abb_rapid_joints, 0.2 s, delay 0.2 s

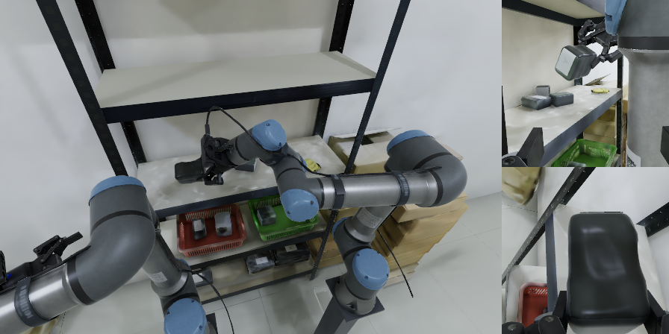R joints -9 -78 -100 -46 68 -25, 324 193 198, 48 59 -65, 84 -10 54, 57. L joints 11 -96 -93 -175 76 180, 161 511 149, 41 -91 7, -91 -41 0, 88. Camera -303 205 729, 73 -21 -65, -27 -96 1
T_ROB_R: MoveAbsJ [-9.5,-78.4,-100.0,-46.0,68.0,-25.3], vmax, fine, tool0;
T_ROB_R: g_MoveTo 56.5;
T_ROB_L: MoveAbsJ [10.7,-96.0,-92.9,-175.1,76.4,179.7], vmax, fine, tool0;
T_ROB_L: g_MoveTo 87.6;

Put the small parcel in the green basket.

T_ROB_R: MoveAbsJ [-10.1,-74.5,-109.5,-45.7,71.2,-22.0], vmax, fine, tool0;
T_ROB_R: g_MoveTo 17.1;
